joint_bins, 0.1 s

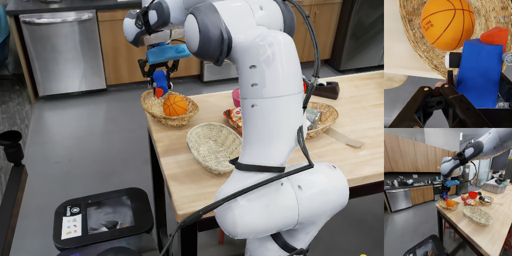R joints 14 23 5 -92 -6 126 6, 684 218 137, 17 1 -99, -27 96 -4, 57. Camera -467 204 721, 82 -7 -56, -8 -100 0

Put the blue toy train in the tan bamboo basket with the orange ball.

128 131 128 132 128 126 129 50
